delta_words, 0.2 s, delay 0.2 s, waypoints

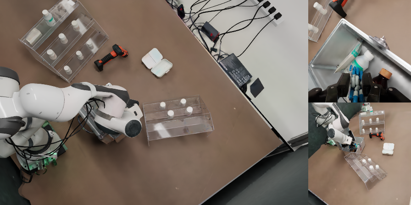R -204 1378 394, -36 83 43, 90 43 -9, 21. Camera 1493, 0 95 30, 100 0 0

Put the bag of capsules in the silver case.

R right 10 up 5 away 9 tipaway 2 tipright 1 close 21
